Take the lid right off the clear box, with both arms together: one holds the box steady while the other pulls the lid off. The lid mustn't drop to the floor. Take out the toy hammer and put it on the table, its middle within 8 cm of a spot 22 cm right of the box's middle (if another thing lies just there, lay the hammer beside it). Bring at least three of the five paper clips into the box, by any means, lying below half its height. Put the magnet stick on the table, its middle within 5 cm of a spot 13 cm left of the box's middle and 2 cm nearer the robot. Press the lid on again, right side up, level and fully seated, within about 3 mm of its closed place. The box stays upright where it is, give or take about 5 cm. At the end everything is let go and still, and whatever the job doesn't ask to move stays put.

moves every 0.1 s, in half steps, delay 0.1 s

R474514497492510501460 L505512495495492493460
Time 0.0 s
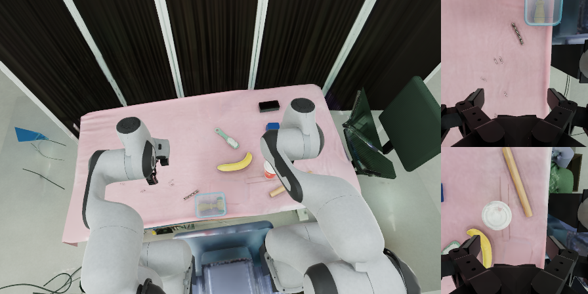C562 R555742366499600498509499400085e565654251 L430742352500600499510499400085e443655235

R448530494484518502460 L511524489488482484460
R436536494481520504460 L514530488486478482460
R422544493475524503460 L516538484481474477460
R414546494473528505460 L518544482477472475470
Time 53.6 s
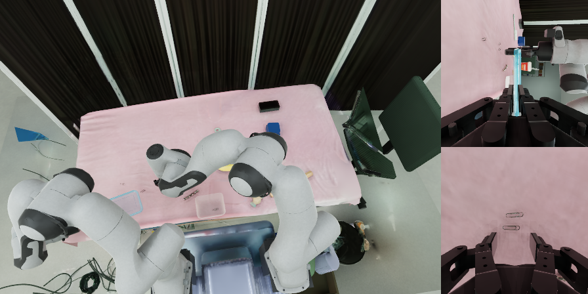C562 R432804364500600500588500548044e522674329 L369784323590516539515401507007e381681304

R492528503
R494520501
R494516499
R496514500
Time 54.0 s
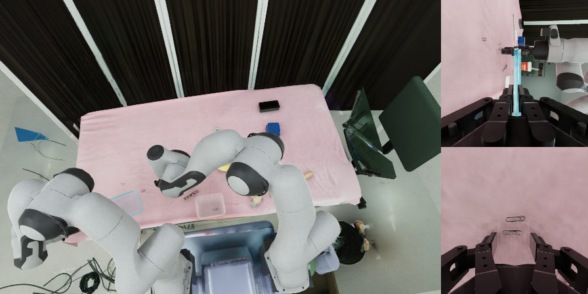C562 R432808364500600499587500549044e521676331 L369784323590516539515401507007e381681304

R496512500
R496512500
R496510500
R496510500
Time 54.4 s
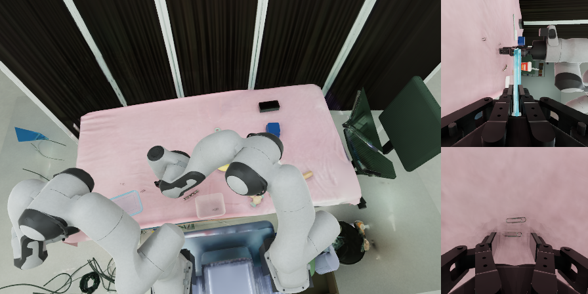C562 R432809364500600500587500549044e520677331 L369784323590516539515401507007e381681304

R498510500
R498508500
R498508500
R496506500
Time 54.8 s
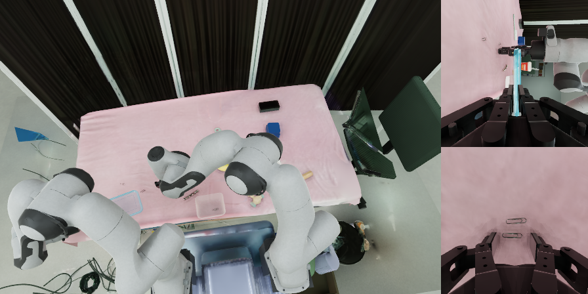C562 R432810364500600499587500549044e520677331 L369784323590516539515401507007e381681304

R496504500
R496504500
R496502500500506500460
R498502500500504500460
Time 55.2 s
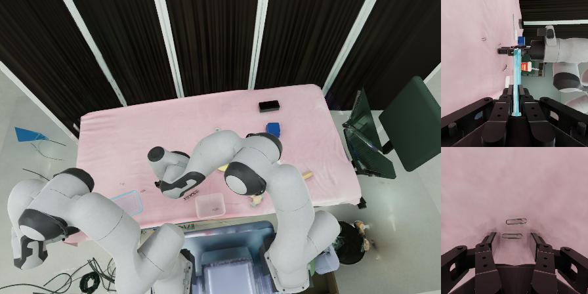C562 R432810364500600500588500548040e520677331 L369784323590516539515401507007e381681304

R498502500500502500460
R498504498500502500469
R498504496500500500475
R500504498500500500475
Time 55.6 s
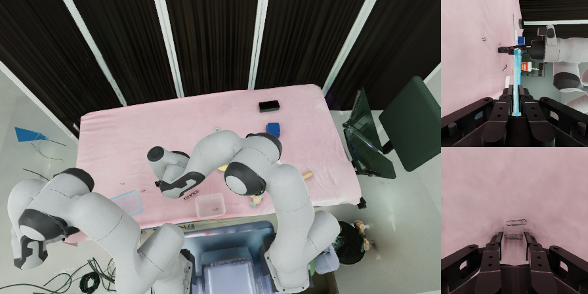C562 R431810364500600500588500547025e520677331 L369784323590516539515401507007e381681304

R502504498500500500475
R502504498
R502504498
R502504498
R502504498
R502504498
R502504498
R502504498
R502504498
R502504498
R502504498
R502504498
R502504498
R502504498
R502504498
R502504498
R502504498
R502504498
R504460498
R506416497
R526398483494488497490
R548384470491476493490
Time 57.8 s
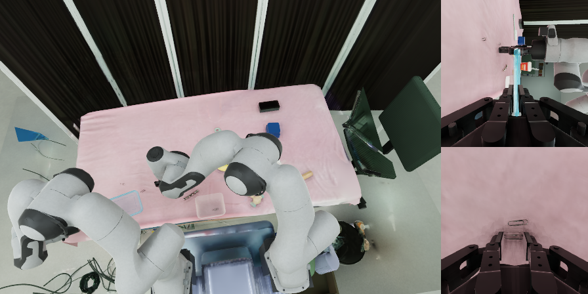C562 R430807364499600500588501548025e521675330 L369784323590516539515401507007e381681304

R578396453487464488490
R600414444486456486490
R589440450487466488490
R591448447487464488490
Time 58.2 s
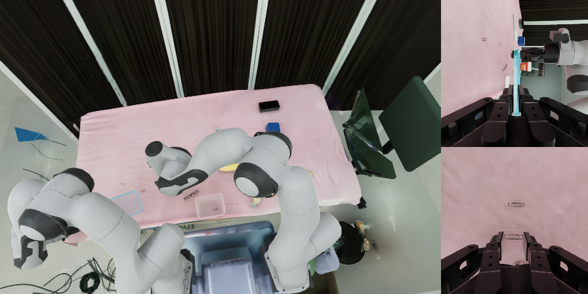C562 R437796359503600496578500562025e527669327 L369784323590516539515401507007e381681304

R594450441485460488490
R581454449487468490490
R587452448487466488490
R593450445487462488490
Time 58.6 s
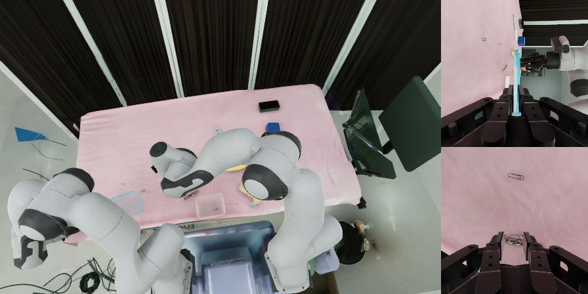C562 R446794354508599492568501574025e532664323 L369784323590516539515401507007e381681304

R580456451489468491490
R587456448489466491490
R594458443487462488490
R582462452489468489490
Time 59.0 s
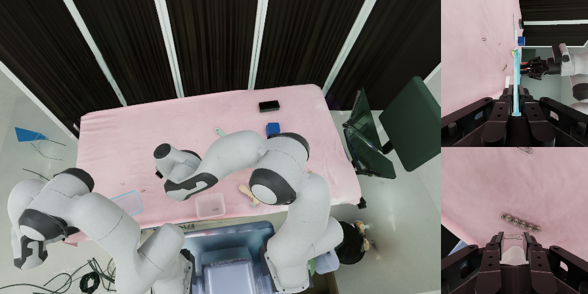C562 R454791348513598488554503584025e536660319 L369784323590516539515401507007e381681304

R589464448489466489490
R596468443489462489490
R585470450489468491490
R591478449489464489490
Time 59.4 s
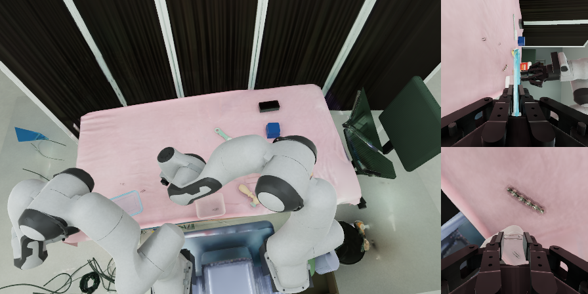C562 R463790341519597486540505592025e538656314 L369784323590516539515401507007e381681304

R595484447487458488490
R589510450489466489490
R577528459493478491490
R562536469497488494490
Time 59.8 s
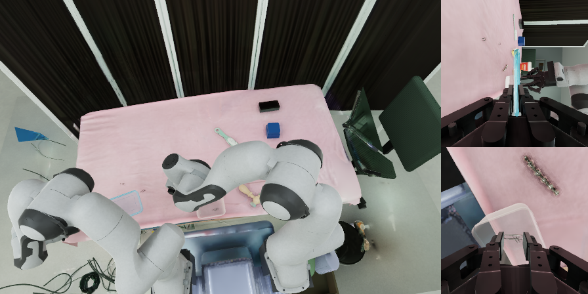C562 R473793335526595485525508596025e540655310 L369784323590516539515401507007e381681304

R545538481498492498490
R531536492500494500490
R523534497
R518530498
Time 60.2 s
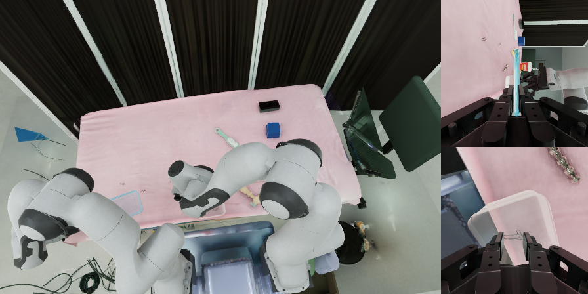C562 R477799333527595485522509597025e540655312 L369784323590516539515401507007e381681304

R514524498
R512520497
R512516497
R512516497
